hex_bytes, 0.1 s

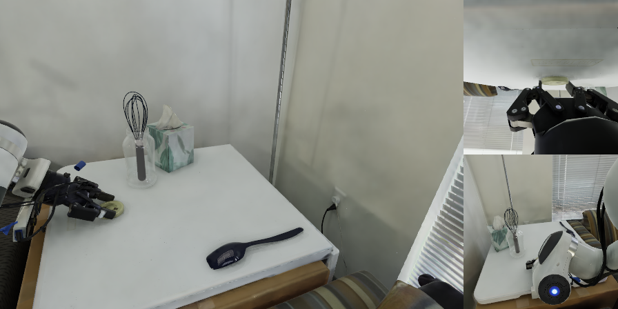R -279 463 601, 77 56 31, -38 0 92, 65. Camera 477, 3 44 90, 100 -6 0

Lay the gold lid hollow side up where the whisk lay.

7577D979D83680B7ADB7C
